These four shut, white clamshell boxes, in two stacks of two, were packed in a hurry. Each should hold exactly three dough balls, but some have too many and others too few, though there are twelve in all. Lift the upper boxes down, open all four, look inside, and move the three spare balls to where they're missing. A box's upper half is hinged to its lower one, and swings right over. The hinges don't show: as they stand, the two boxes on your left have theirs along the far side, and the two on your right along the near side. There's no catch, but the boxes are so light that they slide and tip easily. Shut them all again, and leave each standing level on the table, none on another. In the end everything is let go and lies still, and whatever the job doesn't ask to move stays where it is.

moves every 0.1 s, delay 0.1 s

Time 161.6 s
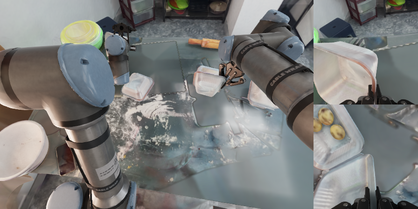C559 R565662368465592480564508424010 L446659438491566575599516497006

R506496516479501508490 L490489482520500489493
R506497514481500507490 L491490484518500490493
R506497515480500507490 L490493482519500490493
R507498516479500508490 L490494481519500489493
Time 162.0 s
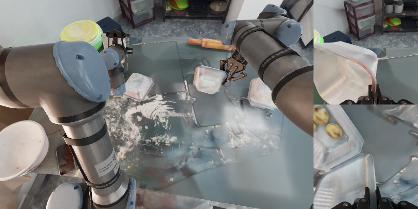C559 R567661371459584465564499423010 L444657434497554584600508499006

R506499515480500507490 L490495483518500490493
R506500515479501507490 L490496482519500490493
R507501516478501508490 L489497481520500489493
R506501514480501507490 L490497482518500490493
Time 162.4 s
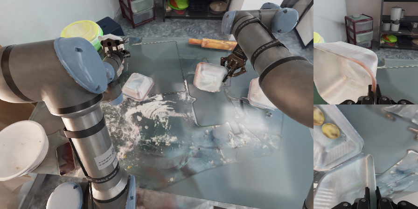C559 R568661375454575452564490424010 L442656430501540591600499499006

R506502515479500507490 L490498481519500490493
R506503515479500508490 L489499480519500489493
R506503514481500507490 L490500482518500490493
R505502510485500505490 L492500486513500493493
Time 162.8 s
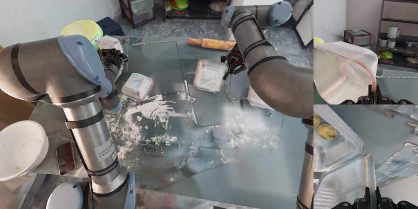C559 R570661379450562440565481427010 L439655426504525597599490498006

R503501506490501504490 L495500491509500495494
R500502509495503501514 L493502493503497496514
R498503512498506500510 L490504493499495496514
R499505515499513497513 L488506490494489494516
